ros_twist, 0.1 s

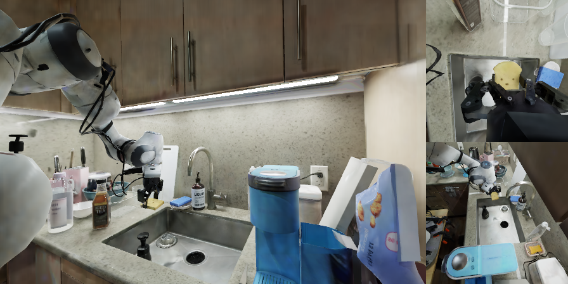R 637 296 96, 16 22 -96, 99 -1 16, 68. Camera 7 -300 388, 92 39 -1, 39 -92 -2

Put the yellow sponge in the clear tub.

twist: {linear: {x: 0.031, y: 0.260, z: 0.068}, angular: {x: 0.02, y: 0.05, z: 0.08}}
gripper: {position: 0.027}
